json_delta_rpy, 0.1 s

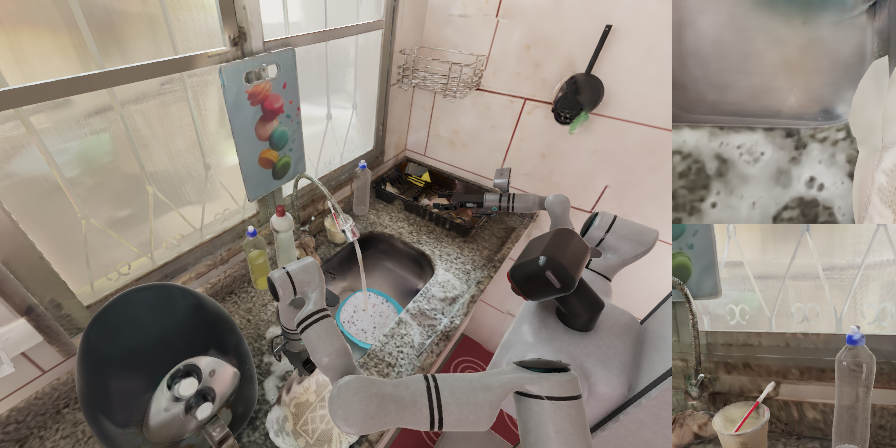R 421 -327 195, 93 25 -27, 26 -97 -1, 64. L 397 338 71, 3 1 -100, -100 -4 -3, 8. Camera 84 559 819, 52 -57 -63, -74 -67 0

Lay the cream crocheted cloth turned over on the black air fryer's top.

{"left": {"position": {"x": -3.6, "y": 0.4, "z": 15.5}, "rotation": {"roll": 0.4, "pitch": -2.2, "yaw": 0.1}, "grip": 0.00}}
